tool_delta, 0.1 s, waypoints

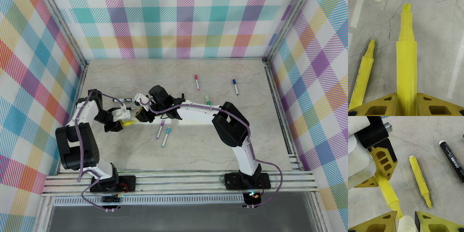R -174 858 478, -83 55 6, 21 21 96, 13. L -259 903 446, 42 90 10, 28 -2 -96, 14. Camera 982, 0 88 48, 100 0 0

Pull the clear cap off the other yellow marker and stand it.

R459501503482476495487 L475499499485490516486
